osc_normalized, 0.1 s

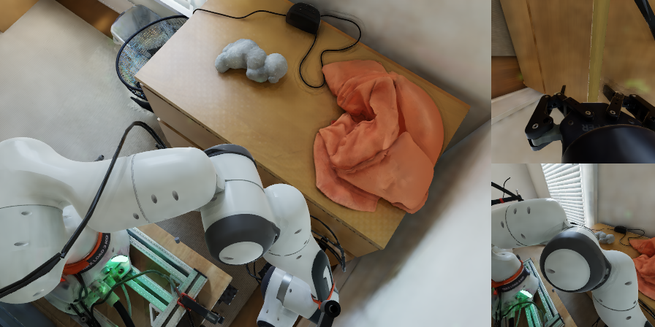R 353 -449 -275, 83 -2 -56, 56 -4 83, 88. Camera 98 -351 938, 27 19 -94, 57 -82 0

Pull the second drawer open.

[0.002, 0.001, 0.004, 0.003, -0.002, -0.004, -1.00]
